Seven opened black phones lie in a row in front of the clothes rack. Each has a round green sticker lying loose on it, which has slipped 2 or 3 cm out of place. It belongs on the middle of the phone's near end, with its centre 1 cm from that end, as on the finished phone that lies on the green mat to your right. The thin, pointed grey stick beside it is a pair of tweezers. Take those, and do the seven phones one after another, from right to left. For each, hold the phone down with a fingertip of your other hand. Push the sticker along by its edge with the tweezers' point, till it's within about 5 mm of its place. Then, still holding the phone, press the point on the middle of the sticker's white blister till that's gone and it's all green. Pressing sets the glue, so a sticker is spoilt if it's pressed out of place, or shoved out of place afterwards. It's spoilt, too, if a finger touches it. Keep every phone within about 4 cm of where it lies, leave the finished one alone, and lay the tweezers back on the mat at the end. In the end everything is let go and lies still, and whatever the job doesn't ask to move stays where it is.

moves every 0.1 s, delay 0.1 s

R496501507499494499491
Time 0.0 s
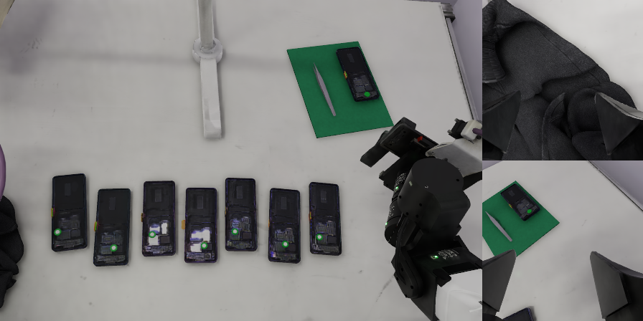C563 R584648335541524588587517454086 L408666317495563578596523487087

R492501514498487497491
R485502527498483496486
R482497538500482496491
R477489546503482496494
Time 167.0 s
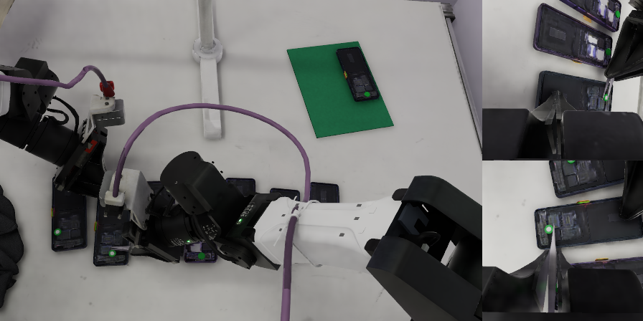C563 R475672297418557497507515599008 L467674319582553478515443419000

R501501493489506498493 L496506501501501504500
R501501494492504499493 L496506501501501504500
R501501495495502499493 L496506501501501504500
R501501496497501499493 L496506501501501504500
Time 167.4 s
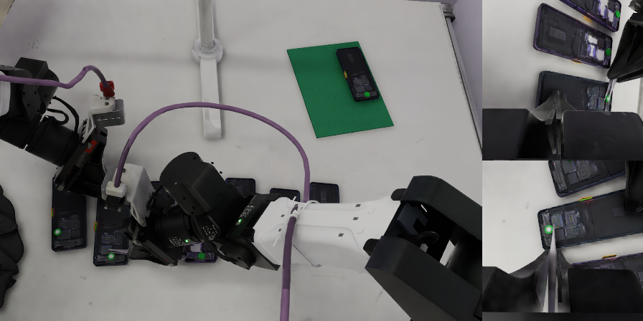C563 R475672297418557497513523596008 L467674319582553478515443419000

R502501497 L496506501501501504500
R502501497 L496506501501501504500
R502501497 L496506501501501504500
R501501497 L496506501501501504500
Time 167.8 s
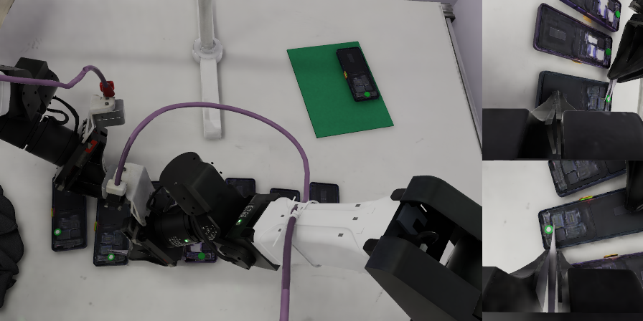C563 R475672296418557497514525596008 L467674319582553478515443419000

R501501498 L496506501501501504500
R502501498 L496506501501501504500
R502501498 L496506501501501504500
R502501498 L496506501501501504500
R502501498 L496506501501501504500
R502501499 L496506501501501504500
R502501499 L496506501501501504500
R502501499 L496506501501501504500
R502501499 L496506501501501504500
R501501501505497500493 L498503501501501502500
R500500504509494501493 L500501501500500500500
R500501504509494501493
R499497504508495501493
R499494504507497502493
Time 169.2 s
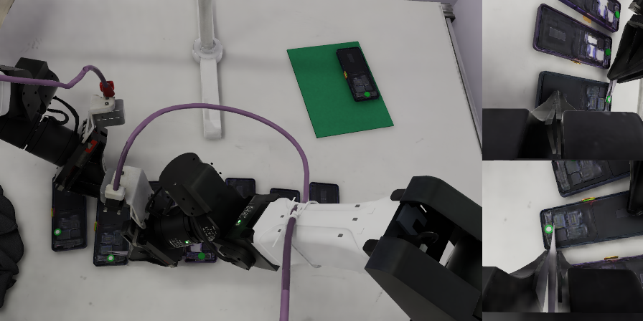C563 R475672296418557496510521597008 L467674319582552478515443419000

R498491505506499502493
R498488505505499503493
R498489505505500503493
R497489506505500503493
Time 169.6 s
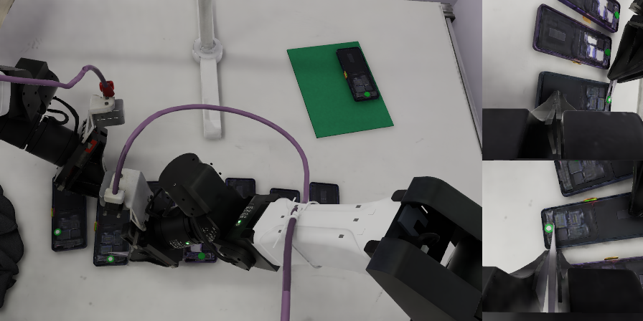C563 R475672296418558495508520598008 L467674319583552478515443419000

R496489507505500503493
R496489507505500503493
R496489507505500503493
R496489507505500504493
R496489507504501504493
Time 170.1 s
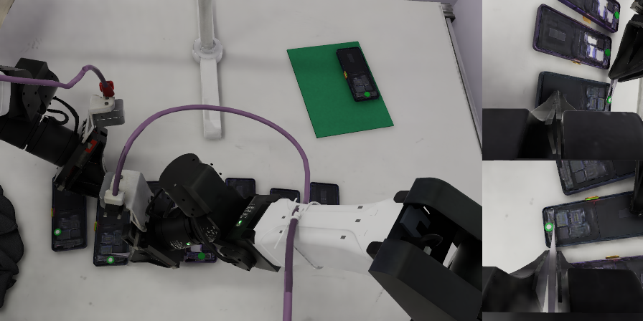C563 R475672295419558495508519598008 L467674319583552478515443419000

R495489508504501504493
R495490508504501504493
R495490507504501504493
R495491506503501504493
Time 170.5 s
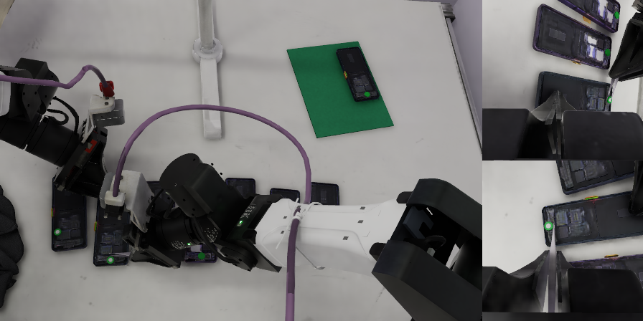C563 R476672295419558496507518598008 L467674319583552478515443419000

R495492505502501503493
R495494504502501503493
R496496503
R497497502
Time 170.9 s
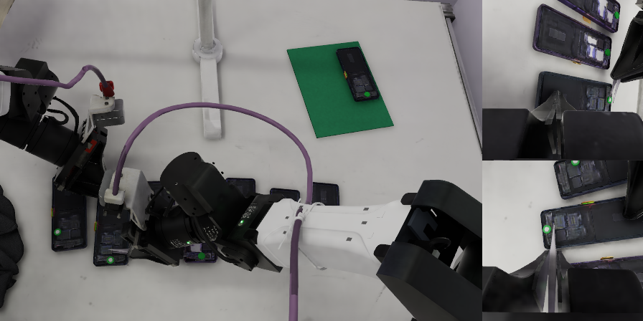C563 R475670296418557497508516598008 L467674319583552478515443419000

R498499501
hold
hold
hold
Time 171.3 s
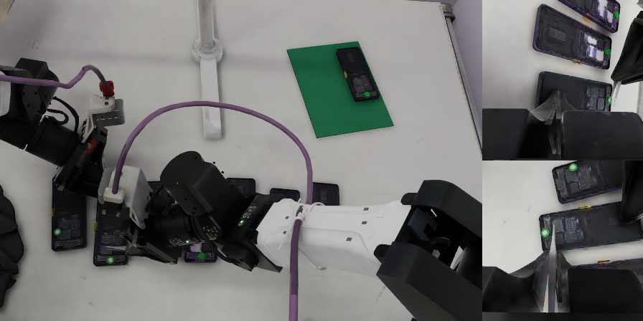C563 R474669297417556498508515599008 L467674319583552478515443419000

hold
R501501498492504499493
R502501496485508498493
R503502494479512497493
R503502491476514497493
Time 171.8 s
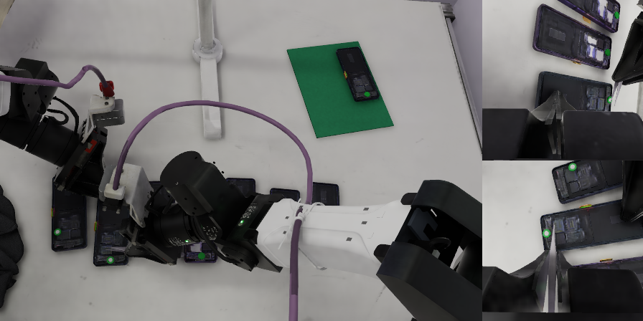C563 R474669297417556498511520597008 L467674319583552478515443419000

R503503491474515497493
R504503490473515496493
R505504493479511496493
R505505495485507497493
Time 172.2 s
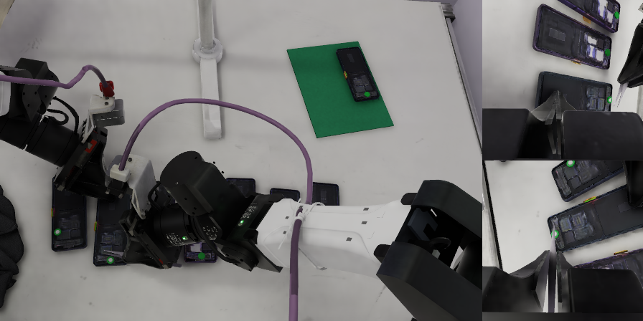C563 R474669295417556498524539589008 L467674319583552478515443419000

R505505497491504497493
R505505498494502497493
R505505498495501498493
R505505498496501498493
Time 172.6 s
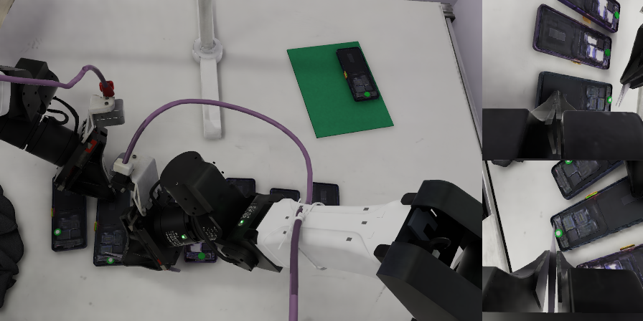C563 R474669294417556498528545585008 L467674319583552478515443419000

R505505499497500498493
R504505499498500498493
R503505499
R502503499
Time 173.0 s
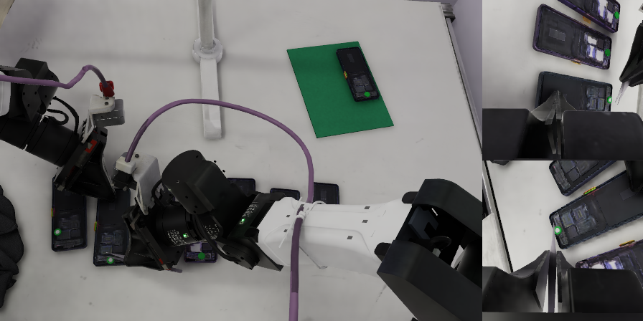C563 R475669294418557497530547583008 L467674319583552478515443419000

R501503499
R501502499
R500502500
R500502500
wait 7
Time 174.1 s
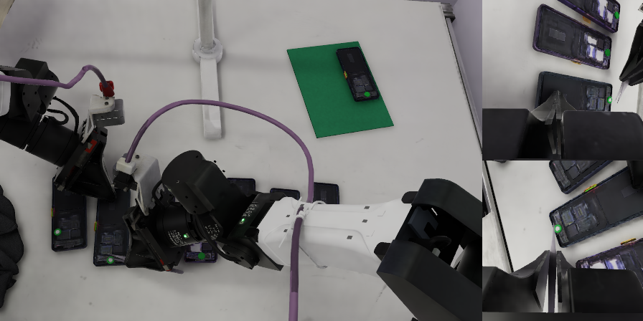C563 R475670294418557496530547583008 L467674319583552478515443419000

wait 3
R501503500499500499493
R501505499
R502508499498500498493
R502509499
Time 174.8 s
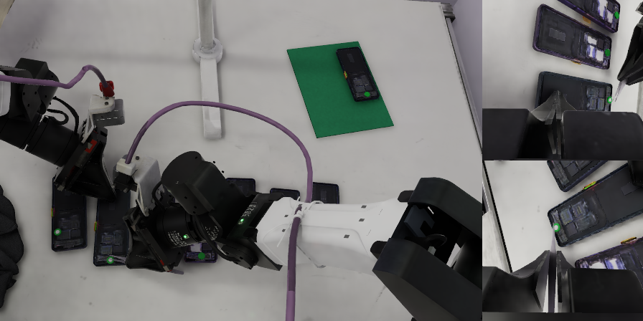C563 R475671294419558496530547583008 L467674319583552478515443419000

R501506499
R501505500
R502504500
R502504500
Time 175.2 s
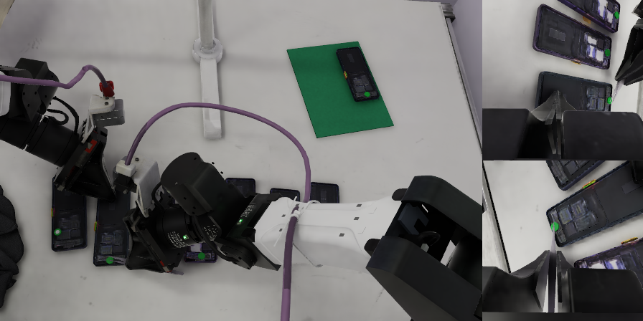C563 R475672294419558495530548583008 L467674319583552478515443419000

R503504500
R502504499
R502504499
R503504499
R503504500
R503504500
R502504500
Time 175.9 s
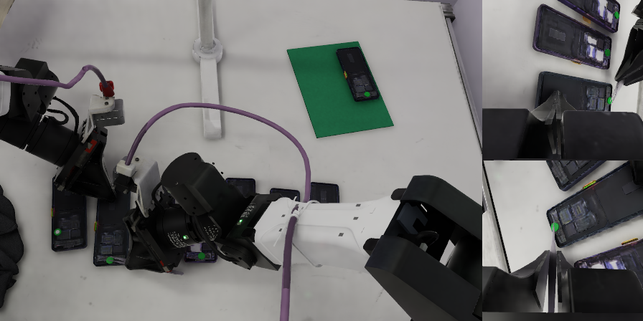C563 R475672294419558495529548583008 L467674319583552478515443419000

R502504499
R502504499
R502504499
R502503499
R502503499
R496486501502499504493 L499492504504500501500
R491469503505498510493 L500482507508500500500
R491470503505499510493 L500479508509500500500
R491471504505499509493 L500476508510500500500
R491471504505499509493 L501474509511500499500
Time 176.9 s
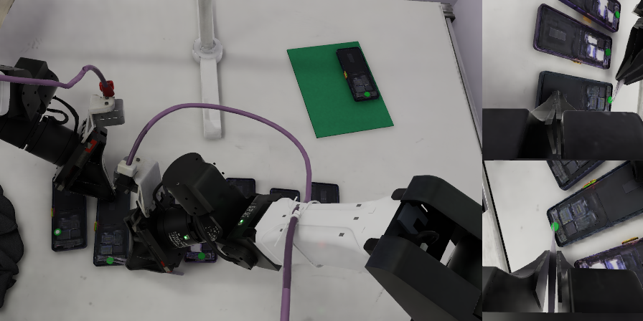C563 R475672294418558495529548582008 L467674319582553479515444419000

R490471505505499509493 L502472508511500498500
R490471505505499509493 L503471508510500497500
R490471505505499509493 L503471507510500497500
R490473505505499508493 L503474505508500497500
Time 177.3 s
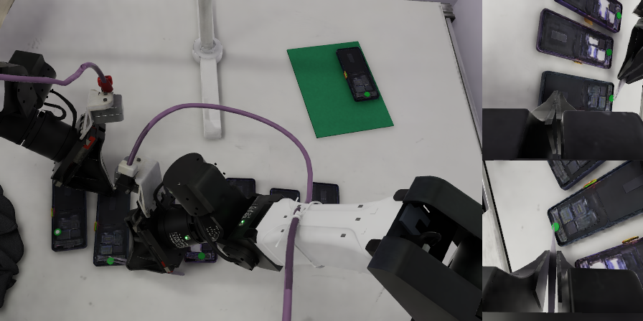C563 R475671294418557496529548583008 L467672320582555481515448416000

R491478504504499507493 L503476505508500497500
R493486503503499505493 L503478504507500497500
R494493502501499503493 L503479504506500498500
R496496501 L503480504506500498500
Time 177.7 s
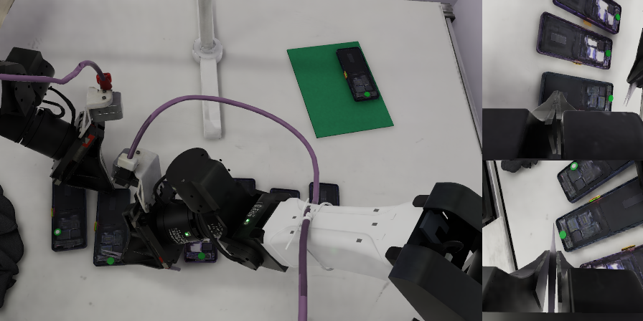C563 R474666294415553497526547584008 L467671321582555482515449415000

R496497501 L503480504506500497500
R497497502 L503481503506500497500
R497498502 L502486502504500498500
R497498502 L502492500
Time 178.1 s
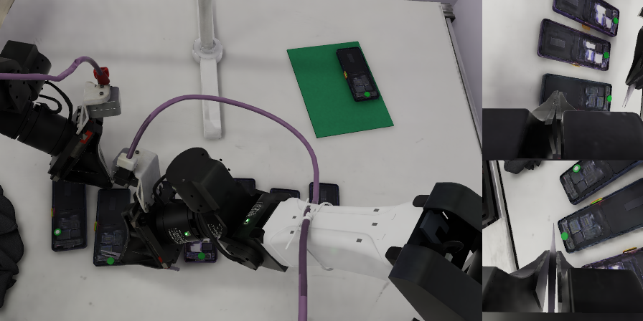C563 R473665294415552496525547585008 L467667322582555485515454413000

R498499502 L502498499
L502500498
R501503500 L502500498
R501503500 L502500498
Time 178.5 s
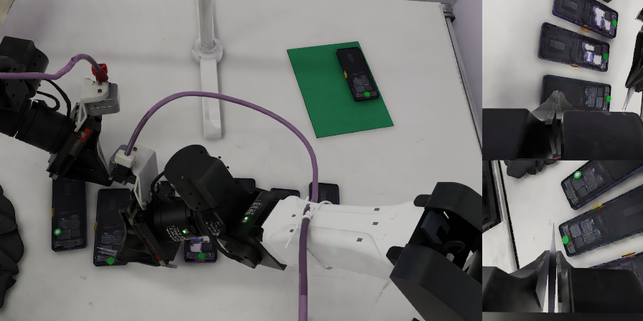C563 R472664295414551497525547585008 L467666322582555486515455412000

R501503500 L502500499
R501503500 L502500499
R501503499
R501503499
R501503499
